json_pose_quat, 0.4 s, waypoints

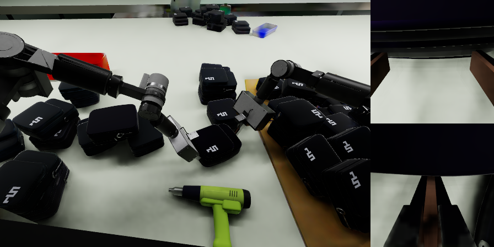R 628 -152 39, -20 31 -93, 84 54 0, 0. L 516 20 46, 25 -39 -89, -84 -55 0, 61. Base. Head 6 47. Camera 132 8 612, 68 8 -73, 11 -99 0
{"right": {"position": [0.628, -0.152, 0.039], "rotation": [0.165, -0.469, -0.863, -0.090], "gripper": 0.000}, "left": {"position": [0.516, 0.020, 0.046], "rotation": [0.115, 0.855, -0.460, 0.210], "gripper": 0.061}, "base": [0.000, 0.000, 0.000], "head": [0.105, 0.820]}

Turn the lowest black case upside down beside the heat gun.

{"right": {"position": [0.625, -0.154, 0.058], "rotation": [0.168, -0.466, -0.864, -0.092]}, "left": {"position": [0.513, 0.017, 0.064], "rotation": [0.117, 0.854, -0.459, 0.213]}, "base": [0.000, 0.000, -0.003], "head": [0.102, 0.817]}
